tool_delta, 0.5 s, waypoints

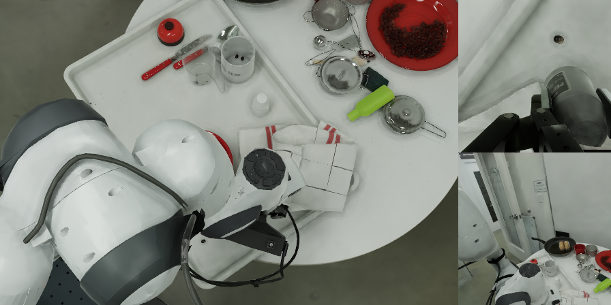R 59 1150 220, 0 100 0, -95 0 31, 36. Camera 1232, 0 96 29, 100 0 0

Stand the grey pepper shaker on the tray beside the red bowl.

R480568445500501487464
